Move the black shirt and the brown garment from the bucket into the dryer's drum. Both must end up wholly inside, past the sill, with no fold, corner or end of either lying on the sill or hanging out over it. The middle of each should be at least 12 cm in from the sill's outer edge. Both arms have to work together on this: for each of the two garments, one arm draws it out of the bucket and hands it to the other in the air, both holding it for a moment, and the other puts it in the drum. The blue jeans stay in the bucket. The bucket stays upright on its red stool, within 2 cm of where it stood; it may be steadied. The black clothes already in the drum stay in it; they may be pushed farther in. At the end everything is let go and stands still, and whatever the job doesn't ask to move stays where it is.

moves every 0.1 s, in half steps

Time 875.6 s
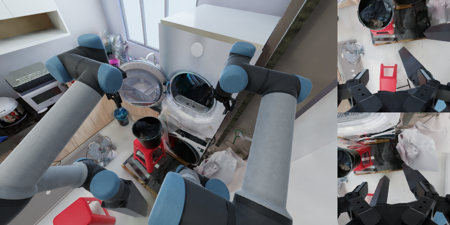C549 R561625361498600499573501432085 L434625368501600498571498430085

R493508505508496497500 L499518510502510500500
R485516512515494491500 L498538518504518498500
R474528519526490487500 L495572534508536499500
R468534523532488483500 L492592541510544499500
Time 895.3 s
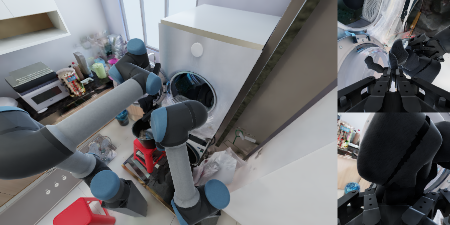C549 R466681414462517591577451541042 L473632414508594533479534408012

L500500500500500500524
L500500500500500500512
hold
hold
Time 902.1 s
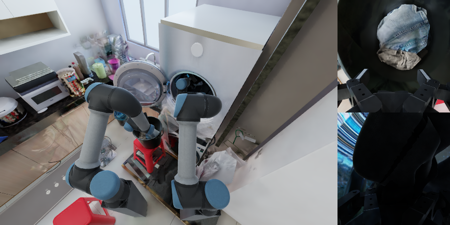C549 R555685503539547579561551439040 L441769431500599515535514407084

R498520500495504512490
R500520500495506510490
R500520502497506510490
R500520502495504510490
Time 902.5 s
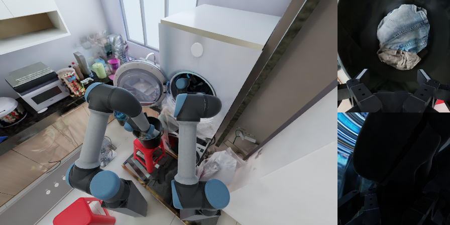C549 R555688503539551577557552436040 L441769431500599515535514407084

R498520502495504512490
R500512500497502508490
hold
R502498500
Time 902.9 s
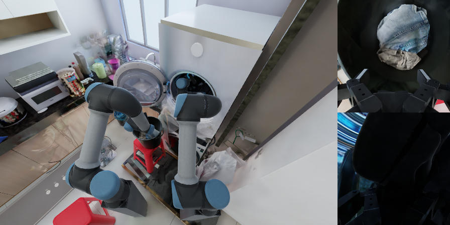C549 R554691504537555575553554435040 L441769431500599515535514407084

hold
hold
hold
hold
hold
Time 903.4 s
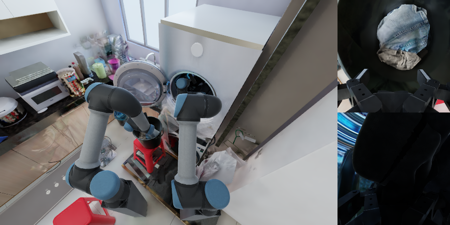C549 R555691504537555575553554434040 L441769431500599515535514407084

R502498500500500500537
R502498500500500500537
R502498500500500500537
R500498500500500500529
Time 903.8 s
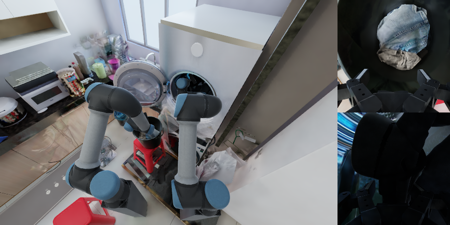C549 R555691504537555575553554434067 L441769431500599515535514407084

R500498500500500500516
hold
hold
hold
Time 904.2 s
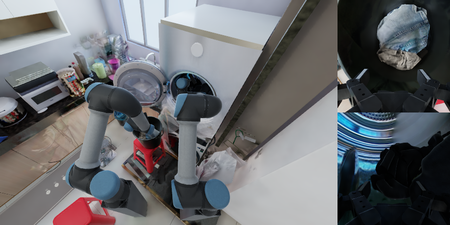C549 R555691504537555575553554434076 L441769431500599515535514407084

hold
hold
hold
hold
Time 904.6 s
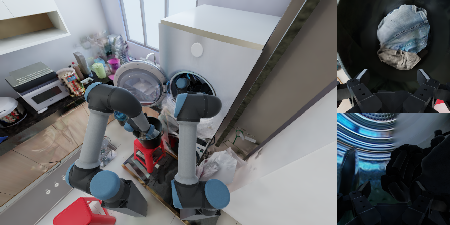C549 R555691504537555575553554434076 L441769431500599515535514407084

hold
R495482485504500496500
R493464473507498493500
R488448457511498489500
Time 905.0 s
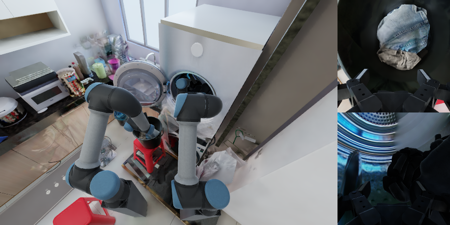C549 R555688501538552576554554436076 L441769431500599515535514407084

R487444452511496487500
R485436434516498480500
R486432422521498474500
R487428408524500466500
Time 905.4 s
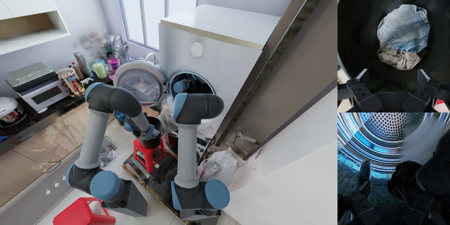C549 R553676491543540581561553442076 L441769431500599515535514407084

R488428404524500464500
R479432389519498456500
R470436378515498451500
R461442369509496447500
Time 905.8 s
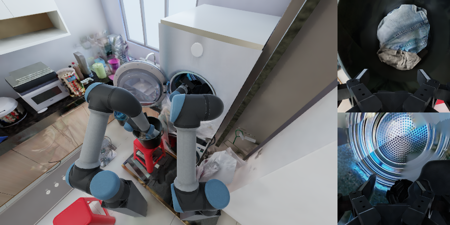C549 R550661468550513586576540449076 L441769431500599515535514407084

R455444367507496448500
R437462369496490457500
R421476371489484467500
R408490376481480474500 L500524502494502499492
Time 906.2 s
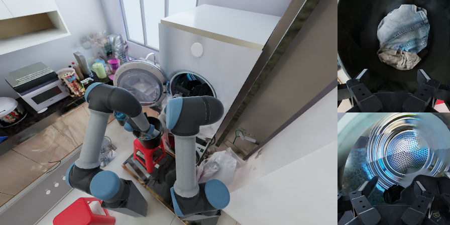C549 R539654445546502589587518455076 L441769431500599514535513407084

R406492376481478474500 L499546506490504499492
R415498373480474476500 L497588510484508500475
R423502367480470476500 L495614510480510502483
R442510359482462478504 L495628506482510502475
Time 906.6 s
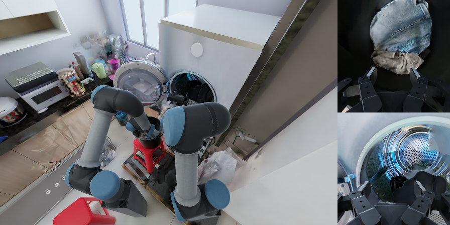C549 R525653424533507594594501466076 L441782433501600507531506405059

R455516355482458480500 L498622502484506502490
R468520358484458482507 L498602498492504501491
R473518369486460482500 L498586496494502501500
R482516400489470487500 L497568494
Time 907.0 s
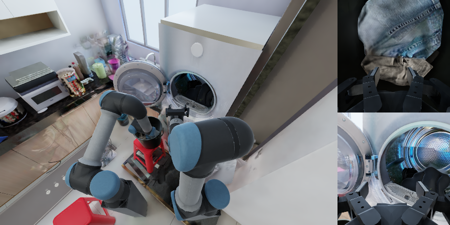C549 R518656396507515599599486495083 L441801434500600500528500404049

R488512422491476491500 L499564494
R494508461494488495500 L499542494
R498506482498494498500 L499522494
R500506500 L499508494
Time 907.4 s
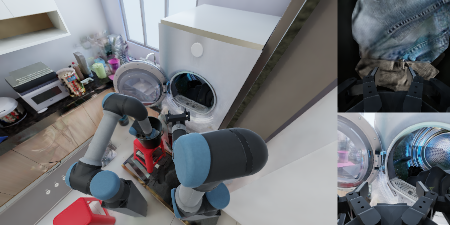C549 R517657389500517599598483503083 L441807434500600500528500404049

R500506500 L499506494
R500506500 L499506494
R500506500 L499506494
R500504500 L498506496
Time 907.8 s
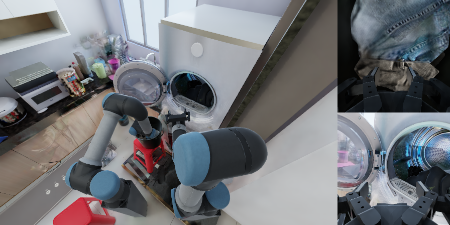C549 R517657389500517599598483503083 L441807434500600500528500404049

L500504496
hold
hold
hold
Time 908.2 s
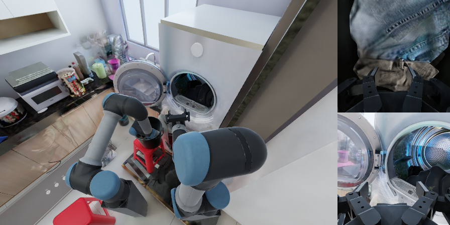C549 R517657389500517598598483504083 L441808434500600499528499404049

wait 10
L500502500
hold
hold
hold
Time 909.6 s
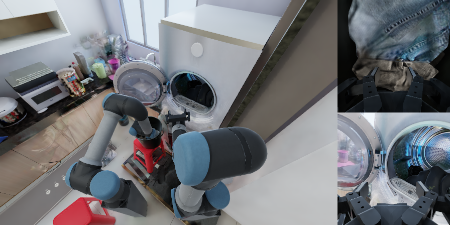C549 R517657389500518598598483504083 L441808433500600499528499404049

hold
hold
hold
hold
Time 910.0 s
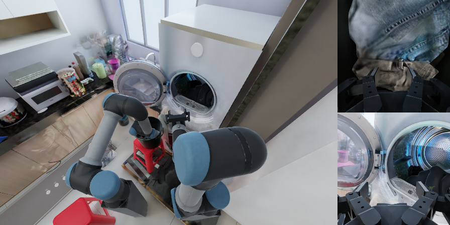C549 R517657389500518598598483504083 L441808433500600499528499404049

L500510502500500500460
L500512502500500500460
L500510500500500500460
L498498500500500500468
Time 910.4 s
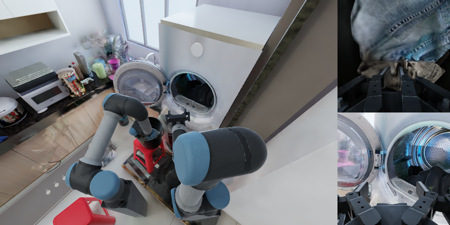C549 R517657389500518598598483504083 L441809434500600499528499404017

L498500500500500498483
L496498500500500500487
L498500498500500500488
L496500498500500500488
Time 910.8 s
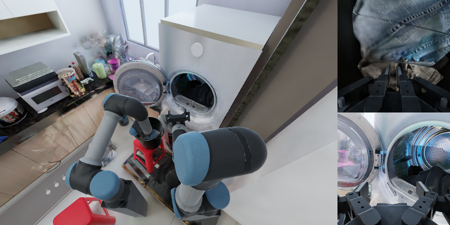C549 R517657389500518598598483504083 L441809434500600500528500404011

L498500498498500500489
hold
hold
hold
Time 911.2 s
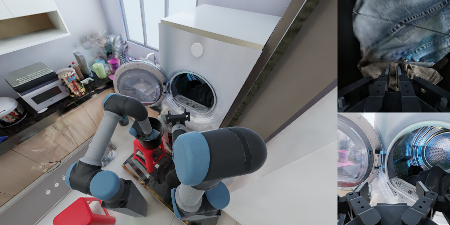C549 R517657389500518598598483504083 L441809434500600499528499404011

hold
hold
hold
L498502500
hold
L500500500
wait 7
L500478500
L500458500
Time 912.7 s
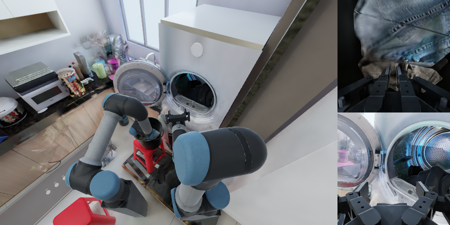C549 R517657389500518598598483504083 L440809434500600499528499404011

L500432500
L500424500502500500490
L503406494510500499490
L505394488516500500490
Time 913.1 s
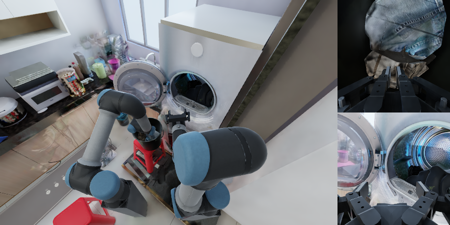C549 R517657389500518598598483504083 L440793432500600502528502404010

L508380483522500498490
L510374483524500498490
L509366475528500499490
L507360469528500499490
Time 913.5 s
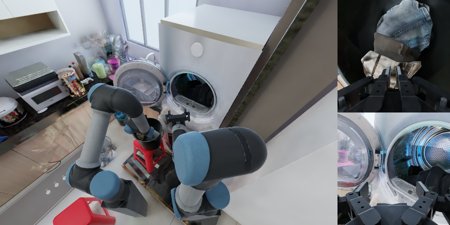C549 R517657389500518598598483504083 L441774429501599514528514405010

L506356460526500499490
L508356457522500498490
L515358453518498498490
L519358452514496497490
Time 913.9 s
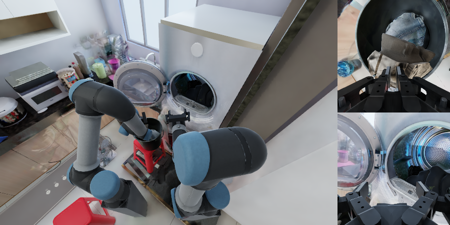C549 R517657389500518598598483504083 L442745419501596529529528408010

L526358462505480492490
L531356473497464490490
L535362488490450483490
L539368496488446483490
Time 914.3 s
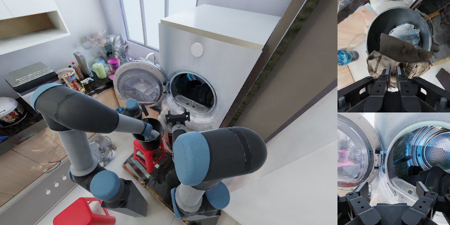C549 R517657389500518598598483504083 L447720414501597526551522417010

L542370502486444480490
L546368503486444482490
L550370501486450482490
L552372501486454484490
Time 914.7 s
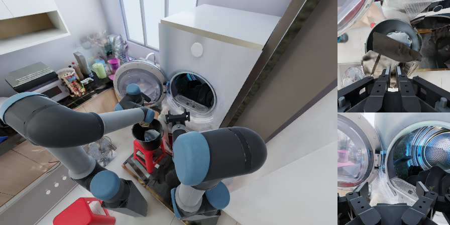C549 R517657389500518598598483504083 L455697413504598517578508438010

R482502496500492496500 L554380504487462489490
R465504492499484492500 L554384506489468491490
R447506489499476486500 L554392506489474493490
R443506488499472486500 L554394506489478493490
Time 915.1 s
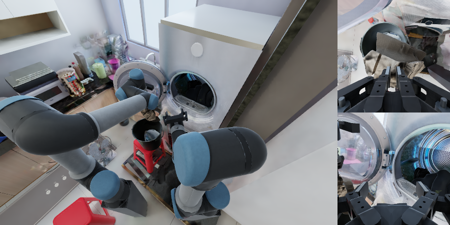C549 R511658388491518598596477514083 L463677414506599509589499455010

R439506488501470486500 L554400504490482495490
R439506486501470486500 L554402504490484497490
R439506486501472486500 L554406504490484497490
R439506486499472486500 L554406506490484497490
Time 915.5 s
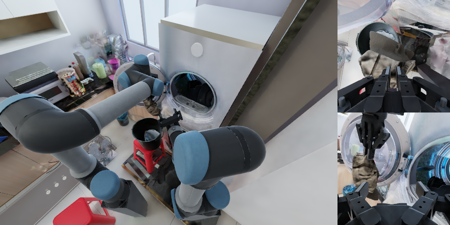C549 R500659386474519595590469531083 L472660414507600503594494466010

R443506488499472486500 L546422505492488497490
R447504489499474488500 L538434504492490497490
R466500495501484492500 L522464502496496498490
R484496498502494498500 L514484501
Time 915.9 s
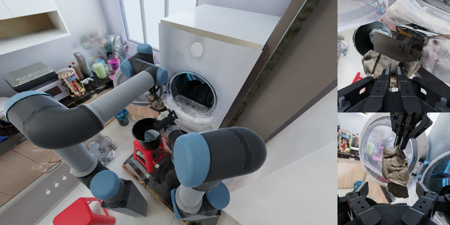C549 R492661384463522590583463542083 L478650415508600499595492471010

R498494500 L506500501
R498496500 L506498501
L504498500
L504498500
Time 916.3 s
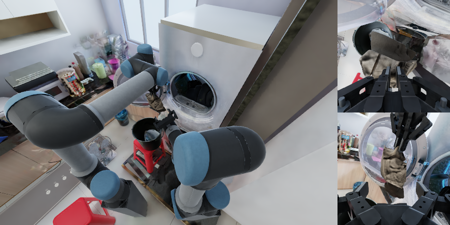C549 R492660384463521591583463542083 L478650415508600499595492471010

hold
hold
hold
hold
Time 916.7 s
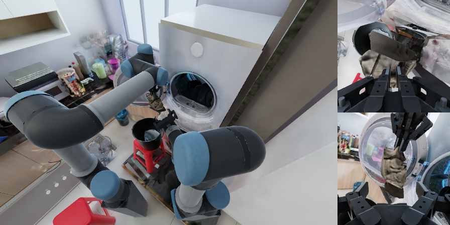C549 R492660384463521591583463542083 L478650415509600500595492471010

hold
hold
hold
hold
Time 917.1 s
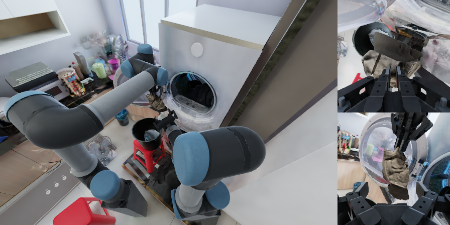C549 R492660384463521591583463542083 L478650415509600500595492471010

hold
hold
hold
hold
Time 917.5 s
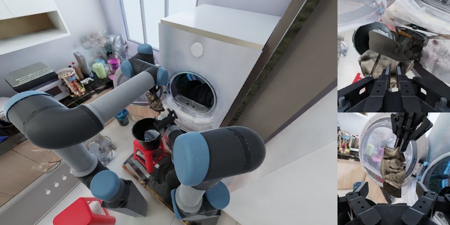C549 R492660384463521591583463542083 L478650415509600500595492471010

hold
hold
hold
hold
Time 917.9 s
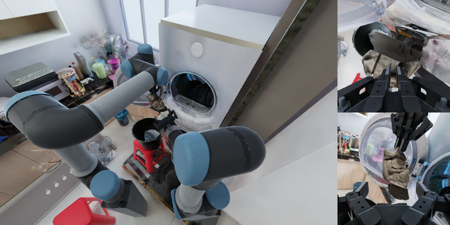C549 R492660384463521591583463542083 L478650415509600500595492471010

hold
hold
hold
hold
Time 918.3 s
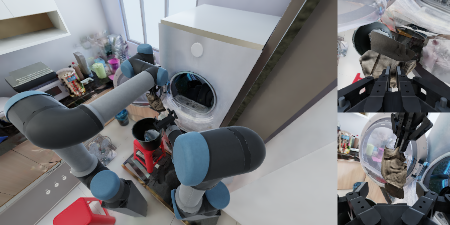C549 R492660384463521591583463542083 L478650415509600500595492471010

hold
hold
hold
hold
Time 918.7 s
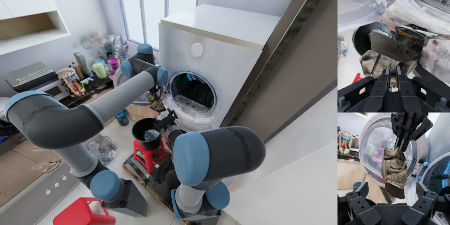C549 R492660384463521591583463542083 L478650415509600500595492471010

hold
hold
hold
hold
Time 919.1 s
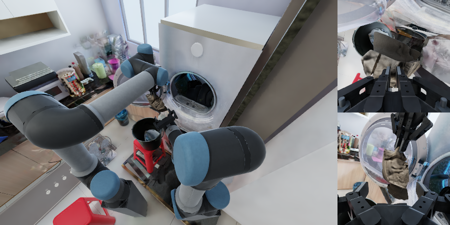C549 R492660384463521591583463542083 L478650415509600500595492471010

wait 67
R494502519
R488506537
R480510556
R480512562
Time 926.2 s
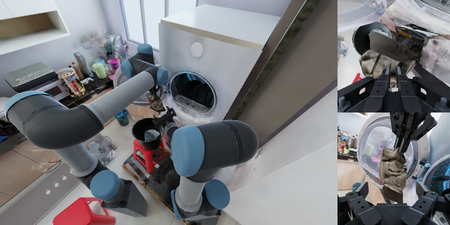C549 R490661391463521591583463542083 L478650415509600500595492471010

R477514566
R477516566
R475518566
R475518566
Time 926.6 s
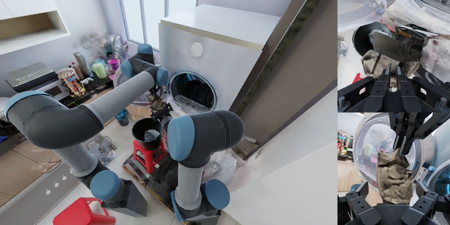C549 R485663403463520591583463542083 L478650415509600500595492471010

R476518560
R478516554
R487512533498500500460
R495506514498500500460
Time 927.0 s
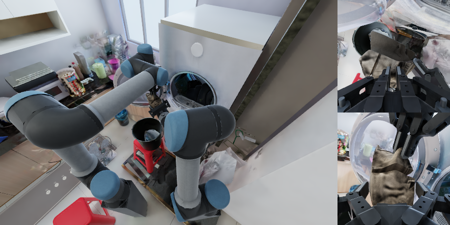C549 R482665411463521591583463542075 L478650415509600500595492471010

R500504500498500500460
R500502500500500500460
R500502500500500500460
R504504502500502500460
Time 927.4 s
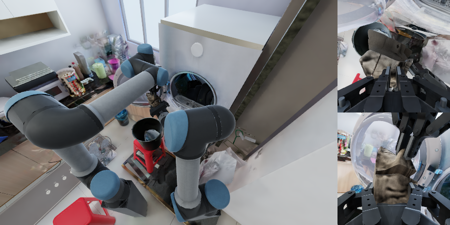C549 R481665411462521590582463543050 L479650415509600500595491471010

R506504503498502500460
R508504505498502500460 L496502500
R508504505498502500460 L496502500
R508504505500502500460 L496502500
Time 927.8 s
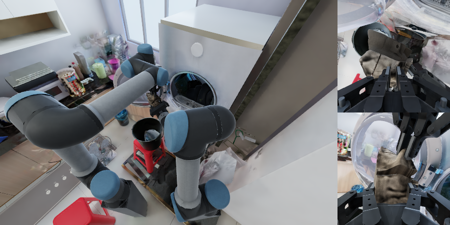C549 R481665411462521590582463543046 L479650415509600500595491471010

R508504505 L496502500
R508504505 L496502500
R508504505 L496502500
R508504505 L496502500
R508504505 L496502500
R508504505 L496502500
R508504505 L496502500
R508504505 L496502500
R508504505 L496502500
R508504505 L496502500
R508504505 L496502500
R508504505 L496502500
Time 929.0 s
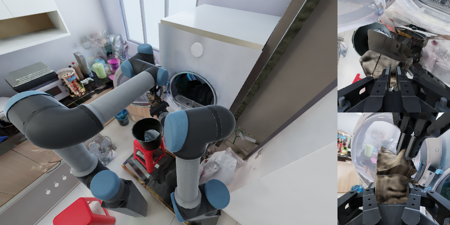C549 R481665411462521590582463543046 L479650415509600500595491471010

R508504505 L496502500500498500520
R508504505 L496502500500498500520
R508504505 L496502500500498500520
R504502502500502500460 L496502500498500502509
